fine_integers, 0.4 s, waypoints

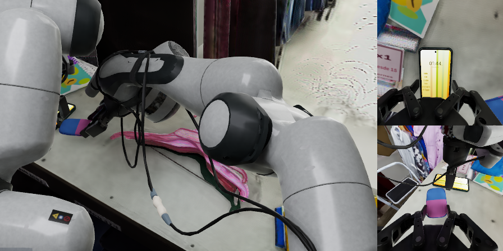R 515 458 58, -15 69 -71, 98 21 0, 57. L 536 612 3, -1 0 -100, -2 -100 0, 89. Camera -291 -157 898, 70 29 -65, 38 -92 0
51468,45790,5811,-15512,-19133,-6341,5691,53625,61187,310,31394,-268,-109,8943

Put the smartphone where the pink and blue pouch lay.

51456,45790,5823,-15464,-19211,-6278,1648,53756,61219,337,31408,-185,-66,8557
